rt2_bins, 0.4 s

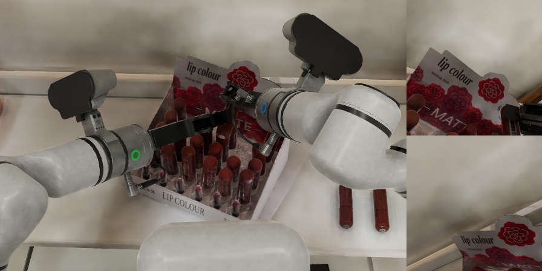R 464 -12 125, 70 32 -64, -12 -83 -55, 21. L 428 20 125, 66 -65 -38, -31 -70 65, 31. Camera -105 16 722, 64 2 -77, 4 -100 0

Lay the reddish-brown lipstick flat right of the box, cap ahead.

0 107 67 101 80 148 135 212 139 176 125 129 128 127 83
